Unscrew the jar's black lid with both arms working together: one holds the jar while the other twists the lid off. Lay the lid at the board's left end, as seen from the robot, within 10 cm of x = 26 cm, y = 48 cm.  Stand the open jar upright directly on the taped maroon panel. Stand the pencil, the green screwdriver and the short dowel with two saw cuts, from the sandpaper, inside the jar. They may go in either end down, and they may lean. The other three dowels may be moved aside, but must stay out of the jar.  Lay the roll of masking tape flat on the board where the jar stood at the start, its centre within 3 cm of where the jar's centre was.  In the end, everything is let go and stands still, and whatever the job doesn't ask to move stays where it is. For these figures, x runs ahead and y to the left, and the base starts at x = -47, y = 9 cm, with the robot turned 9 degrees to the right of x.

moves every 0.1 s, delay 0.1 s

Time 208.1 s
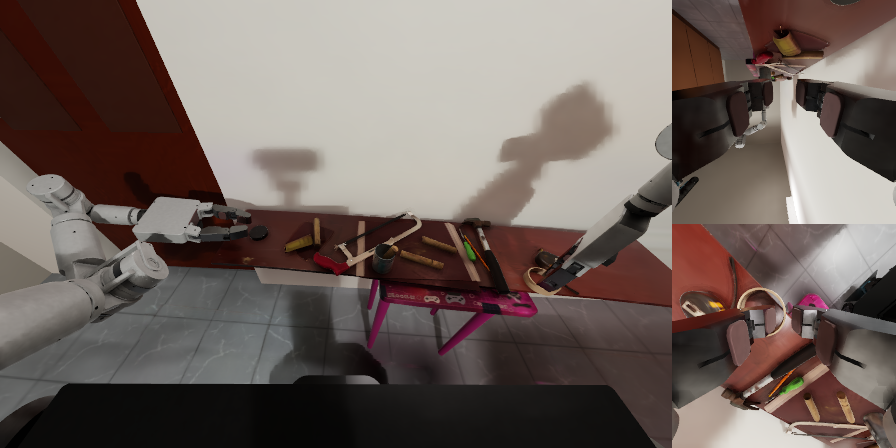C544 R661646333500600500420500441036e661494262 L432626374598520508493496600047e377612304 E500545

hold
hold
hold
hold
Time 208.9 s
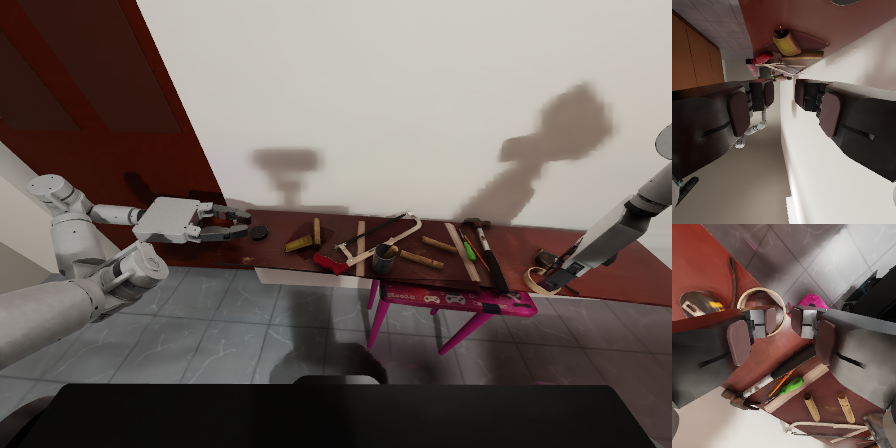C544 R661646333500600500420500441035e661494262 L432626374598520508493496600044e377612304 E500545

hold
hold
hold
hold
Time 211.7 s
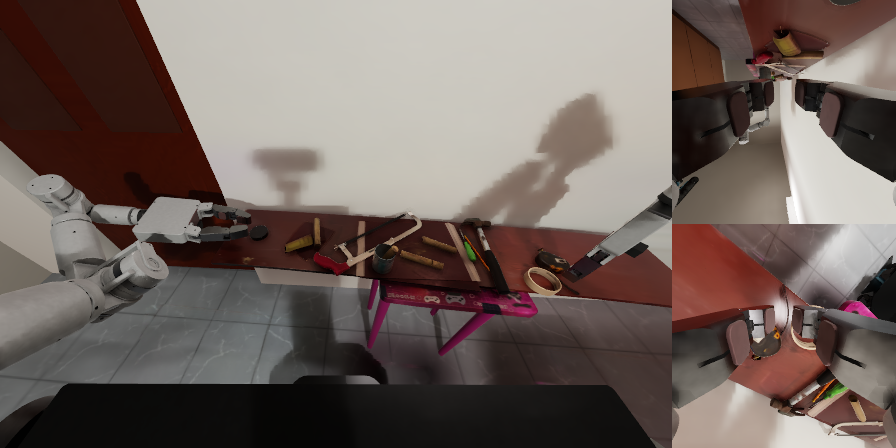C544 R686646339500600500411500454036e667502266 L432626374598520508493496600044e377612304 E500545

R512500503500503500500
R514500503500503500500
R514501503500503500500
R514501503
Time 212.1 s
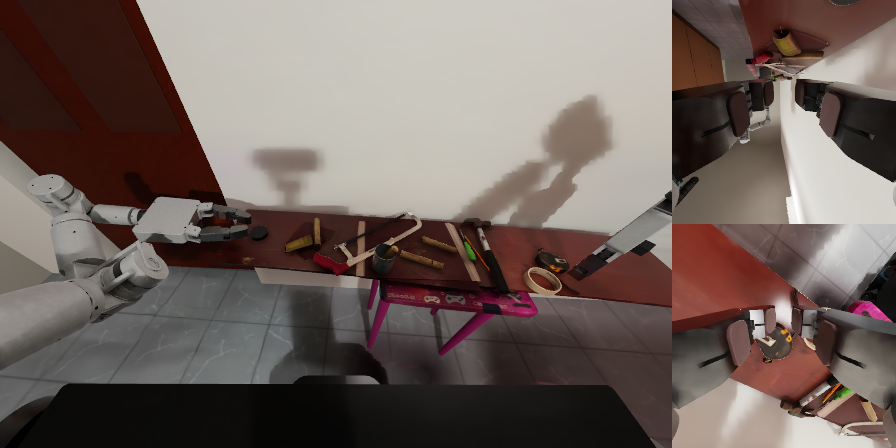C544 R691646341500600500409500458035e668504268 L432626374598520508493496600046e377612304 E500545

R512500503500502500500
R506506502
R502512500
R500515499
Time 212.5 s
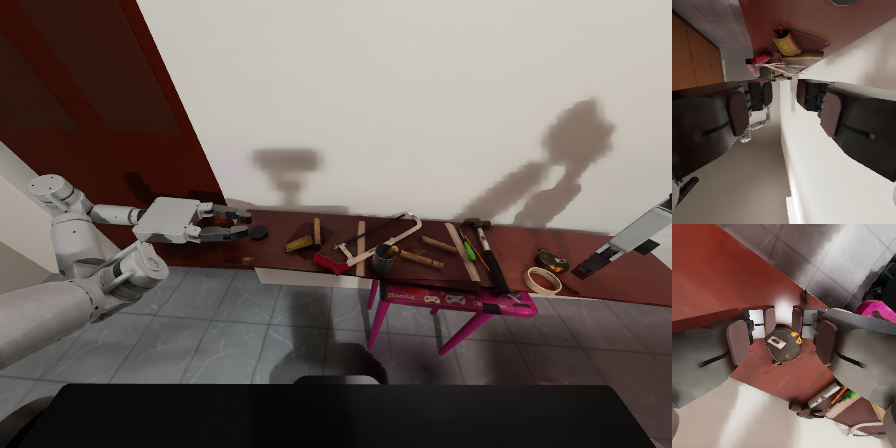C544 R695647342500600500408500460036e669506269 L432626374598520508493496600046e377612304 E500545

R500509499
R500509499 L500500500500500500505
R500512500
R500514500
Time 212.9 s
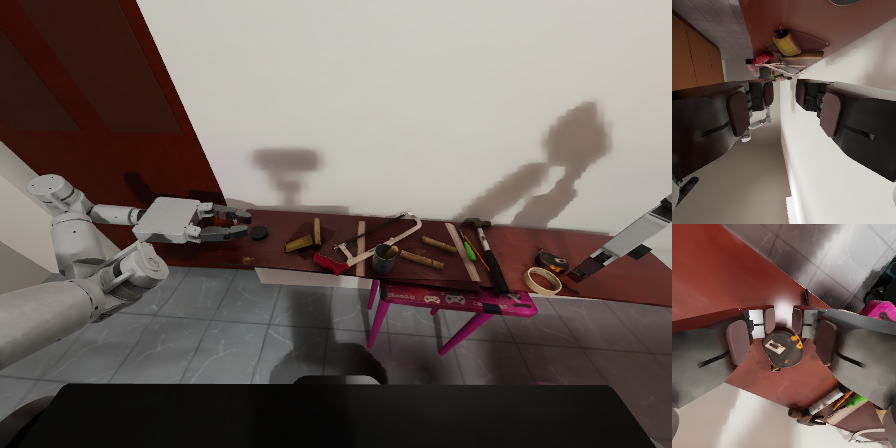C544 R695652342500600500408500460035e670508270 L432626374598520508493496600043e377612304 E500545

R500508500 L500499500500500500505
R499503503499501500500
R498500508500503500500
R497500511500503500500 L500500500500500500506
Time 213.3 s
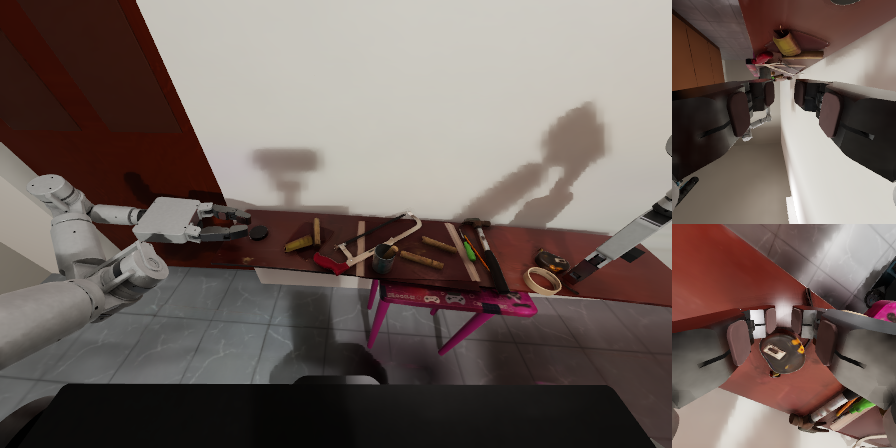C544 R695655342500600500408500461035e670509273 L432626374598520507493496600044e377612304 E500545

R497500510500503500500
R497500511500503500500
R497500511500503500500 L500500500500500500506
R498501506
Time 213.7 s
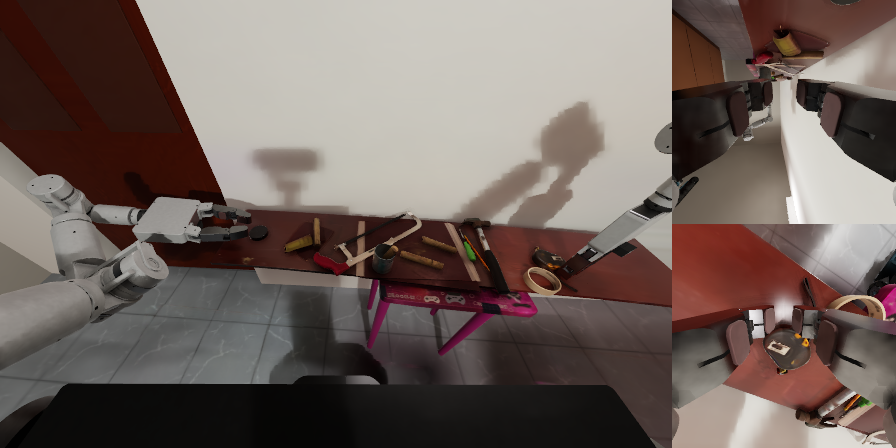C544 R694655347500600500406500465037e668510276 L432626374598520507493496600047e377612304 E500545

hold
R502497496 L500500500500500500506
R503494493
R502489496
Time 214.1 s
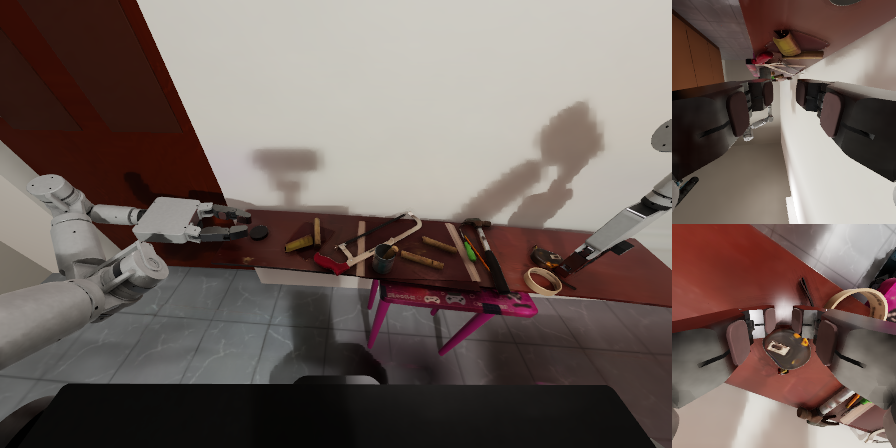C544 R693654348500600500406500466035e668510277 L432626374598520508493496600044e377612304 E500545

R501486499 L500500500500500500506
R500485500
R500490500
R500490501 L500500500500500500505
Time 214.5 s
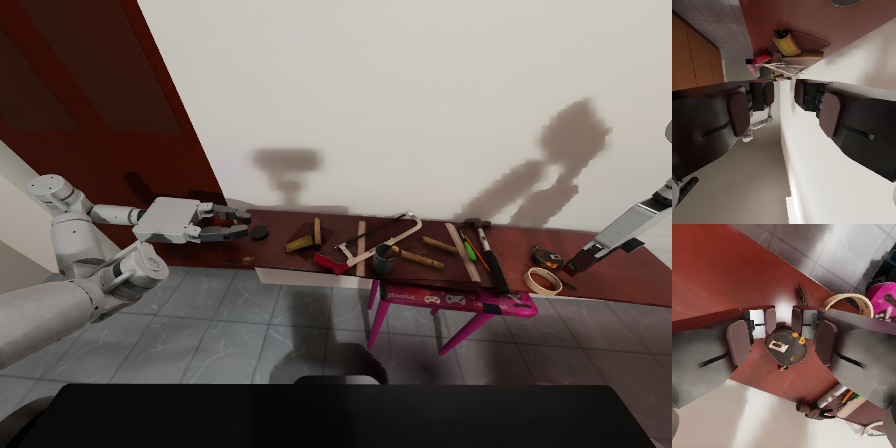C544 R694649346500600500406500467035e668508274 L432626374598520507493496600044e377612304 E500545

R500488500
R500486501
R500490501
R500496501
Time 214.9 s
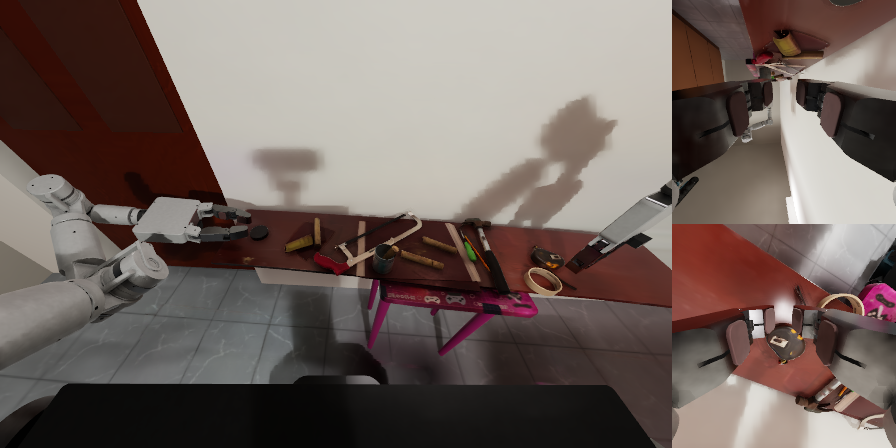C544 R694645346500600500406500467036e667507273 L432626374598520507493496600047e377612304 E500545

hold
hold
hold
hold
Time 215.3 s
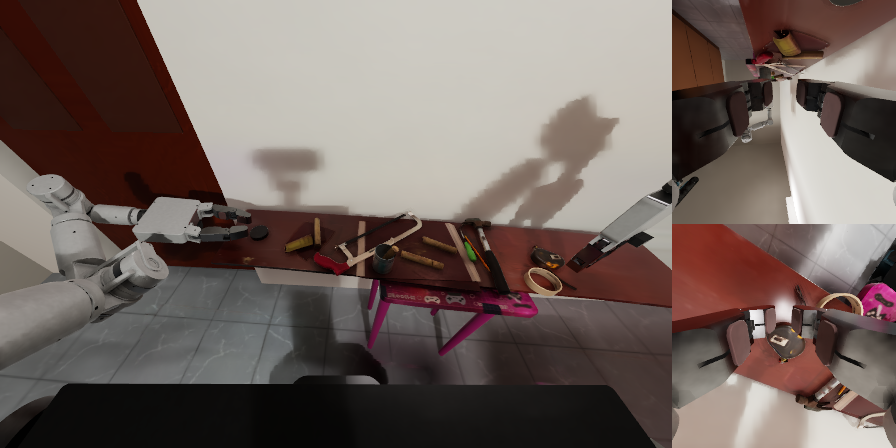C544 R694644346500600500406500467035e667507273 L432626374598520507493496600045e377612304 E500545

hold
hold
hold
hold
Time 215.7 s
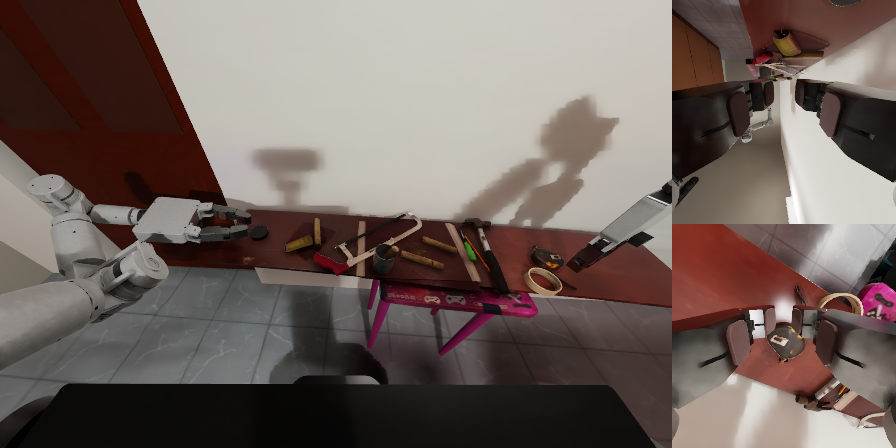C544 R694644346500600500406500467036e667507273 L432626374598520507493496600044e377612304 E500545

hold
hold
hold
L500499500500500500505
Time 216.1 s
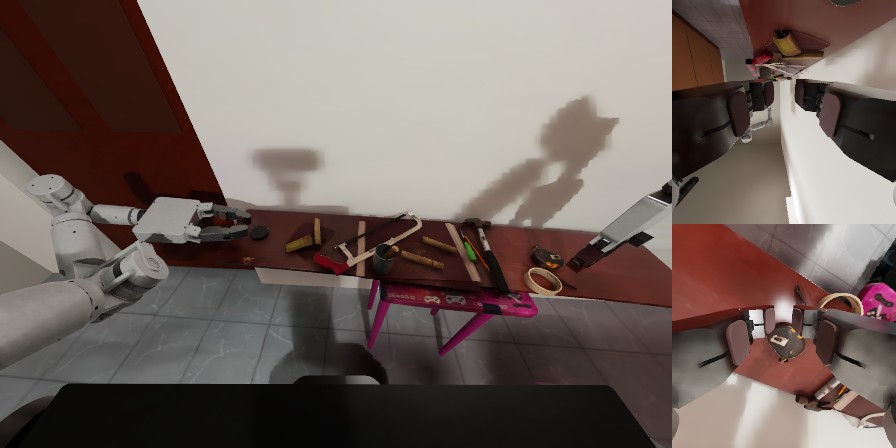C544 R694644346500600500406500467035e667507273 L432626374598520507493496600045e377612304 E500545

hold
hold
L500500500500500500505
hold
